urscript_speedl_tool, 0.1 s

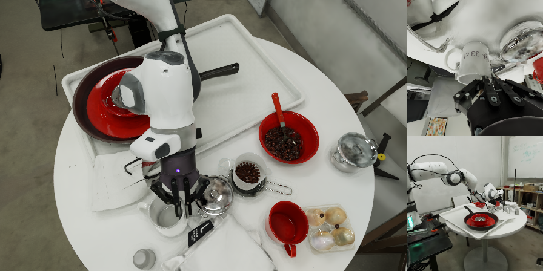R -42 602 114, 6 75 -66, 99 1 10, 12. Camera 688, 1 89 46, 100 -1 0

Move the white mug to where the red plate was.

speedl(in_tool([-0.039, -0.002, -0.068, 0.00, 0.00, 0.00]), a=5)
rq_move(254)
